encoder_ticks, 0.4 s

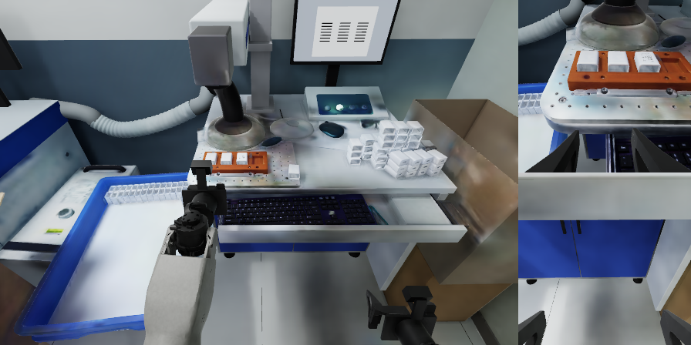R joints 32 -3 -3 127 -5 -26 1, 441 -248 181, 93 0 -36, -1 -100 -2, 89. L joints 6 2 -5 -115 6 47 -8, 658 188 338, 96 0 -29, 0 -100 1, 42. Torso joints -520. Base. Camera 155 61 800, 77 0 -64, 0 -100 0
2407,2014,2010,3488,1993,1751,2054,89,2112,2074,1992,744,2115,2581,1959,42,-520,0,0,2048

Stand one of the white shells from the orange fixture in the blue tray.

2407,2014,2010,3488,1993,1751,2054,89,2207,2072,1967,834,2147,2607,1925,43,-520,0,0,2048
